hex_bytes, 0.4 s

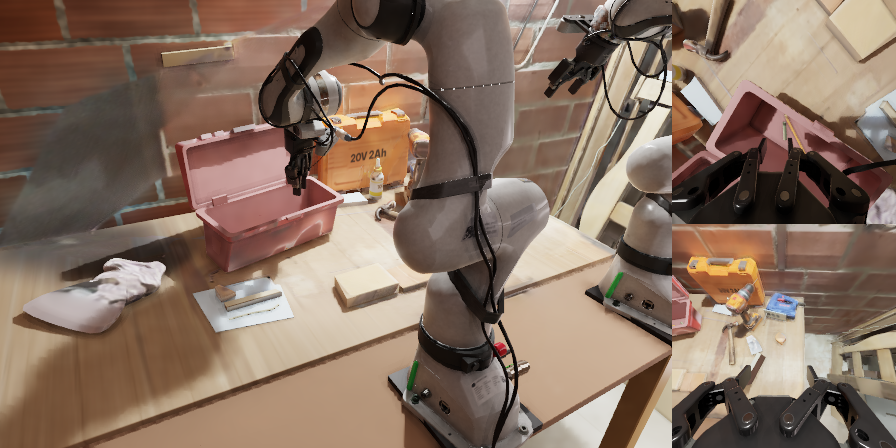R 580 249 1171, -23 87 42, 89 1 46, 90. L -98 481 1095, -4 100 9, -31 7 -95, 38. Camera 633, 0 48 88, 100 0 0

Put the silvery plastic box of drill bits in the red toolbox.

800800800800800800000D8867F7447E18468EF203
